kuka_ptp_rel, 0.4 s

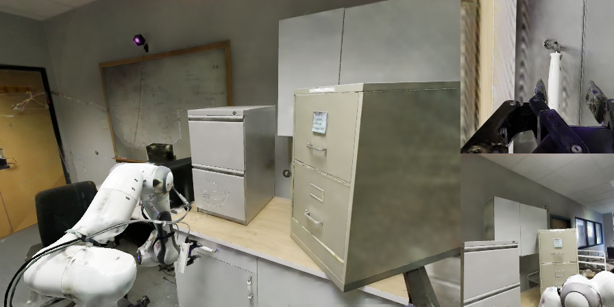R joints 23 54 7 -115 -132 118 69, 610 194 -68, 88 -24 -40, -42 -3 -91, 52. Camera -180 -548 744, 81 53 -24, 54 -84 -4

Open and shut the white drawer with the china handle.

PTP_REL {A1 0.84, A2 -6.19, A3 0.93, A4 -7.18, A5 2.04, A6 -1.04, A7 0.51}
GRIP(87.3)
